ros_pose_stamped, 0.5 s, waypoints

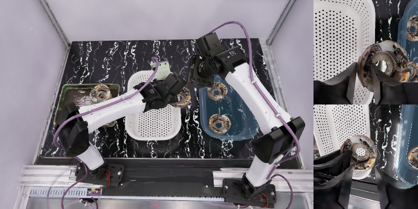R 324 -43 259, 40 33 -86, 7 -94 -33, 41. L 311 44 182, 73 -5 -68, 15 -96 23, 27. Camera -161 -2 973, 47 10 -88, 13 -99 -4
right_pose: {position: {x: 0.3240, y: -0.0433, z: 0.2593}, orientation: {x: -0.963, y: 0.003, z: -0.208, w: 0.170}}
right_gripper: {position: 0.0410}
left_pose: {position: {x: 0.3105, y: 0.0443, z: 0.1819}, orientation: {x: 0.909, y: 0.116, z: 0.394, w: 0.076}}
left_gripper: {position: 0.0268}

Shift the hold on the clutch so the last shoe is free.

right_pose: {position: {x: 0.3094, y: -0.0474, z: 0.2246}, orientation: {x: -0.964, y: 0.127, z: -0.187, w: 0.139}}
left_pose: {position: {x: 0.3129, y: 0.0472, z: 0.2016}, orientation: {x: 0.883, y: 0.196, z: 0.422, w: 0.063}}
left_gripper: {position: 0.0000}
